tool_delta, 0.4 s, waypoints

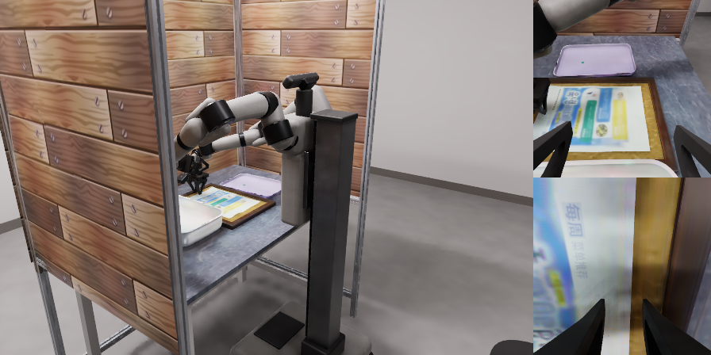R -324 704 1740, 0 100 1, -80 0 60, 29. L -259 477 1460, 60 33 73, 77 0 -63, 80. Base. Camera 739, 0 34 94, 100 0 0

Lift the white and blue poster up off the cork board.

R500500506501500500501 L500500500500500501499 B500500501
